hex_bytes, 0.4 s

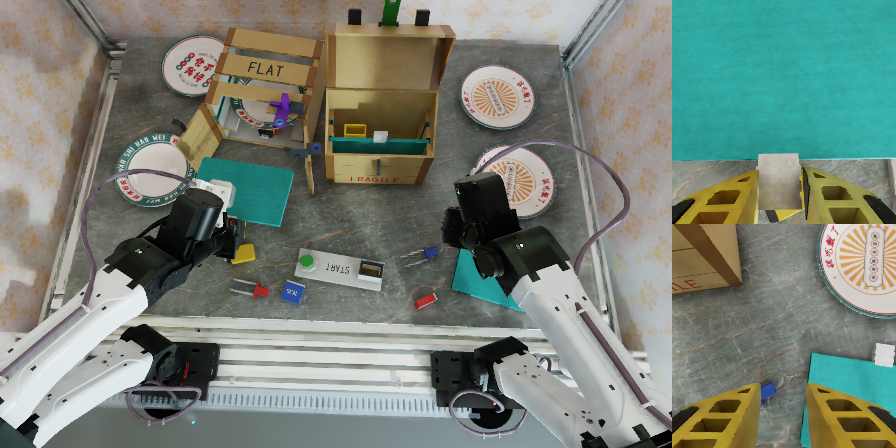R 226 711 241, 7 87 49, 99 2 -17, 28. L -214 744 250, 14 82 55, 98 -5 -18, 26. Camera 844, -1 95 32, 100 1 0

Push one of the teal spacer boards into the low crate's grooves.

800800800800800800B449068079168747D084BFFF
